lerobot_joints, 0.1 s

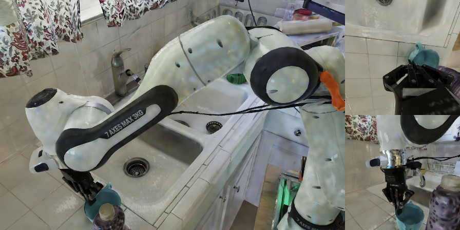R joints 10 26 13 -97 -5 115 -59, 585 238 55, -13 -1 -99, -99 11 13, 5. Camera 194 579 733, 30 -72 -62, -92 -39 0
{"j1.pos": 9.8, "j2.pos": 26.3, "j3.pos": 13.4, "j4.pos": -97.0, "j5.pos": -4.6, "j6.pos": 115.5, "j7.pos": -58.5, "grip.pos": 6}

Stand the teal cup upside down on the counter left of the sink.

{"j1.pos": 9.5, "j2.pos": 27.6, "j3.pos": 13.7, "j4.pos": -96.3, "j5.pos": -4.0, "j6.pos": 117.0, "j7.pos": -60.0, "grip.pos": 0}
